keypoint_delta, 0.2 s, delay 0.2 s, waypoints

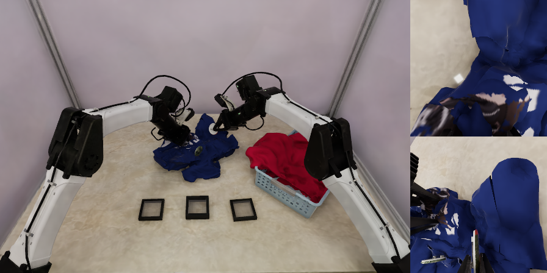R 43 547 703, -70 67 23, 64 46 61, 7. L -85 592 683, 33 87 36, 82 -8 -57, 37. Camera 648, 0 64 77, 100 0 0

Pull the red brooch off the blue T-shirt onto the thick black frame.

R498491500501498508491491500 L500504500466505521528499478
